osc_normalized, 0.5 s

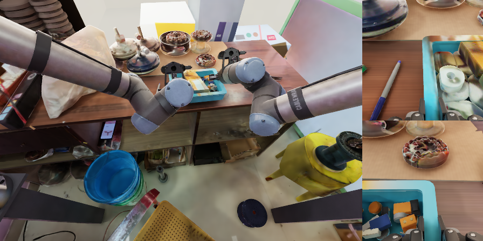R 547 -131 419, 75 10 -66, 14 -99 1, 19. L 444 92 423, 75 10 -66, 13 -99 0, 19. Camera -76 57 895, 59 0 -81, 0 -100 0

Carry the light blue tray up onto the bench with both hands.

[0.031, -0.003, -0.041, 0.000, 0.000, 0.000, 1.00, 0.033, -0.003, -0.041, 0.000, 0.000, 0.000, 1.00]
